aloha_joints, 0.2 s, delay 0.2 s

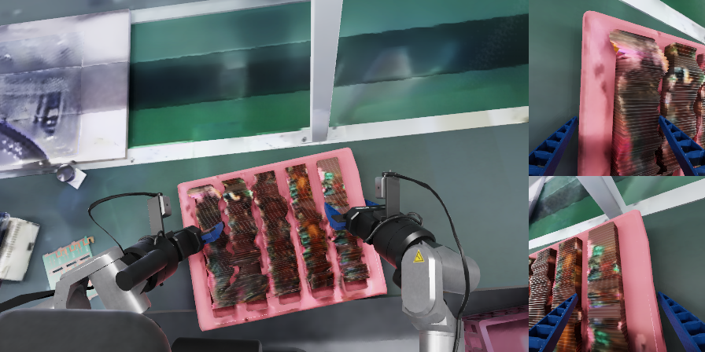R joints 6 -36 -10 -99 107 -56 72, 372 -295 66, 57 45 -69, 17 -88 -44, 101. L joints -16 31 -50 -122 7 71 8, 312 36 54, 48 -27 -83, 22 -89 41, 101. Camera 155 -200 987, 30 10 -95, 2 -100 -9
[-0.275, 0.547, -0.881, -2.133, 0.126, 1.244, 0.131, 1.00, 0.109, -0.635, -0.169, -1.725, 1.876, -0.969, 1.259, 1.00]

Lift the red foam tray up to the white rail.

[-0.281, 0.630, -0.832, -2.154, 0.230, 1.147, 0.175, 1.00, 0.115, -0.581, -0.116, -1.806, 1.957, -0.958, 1.356, 1.00]
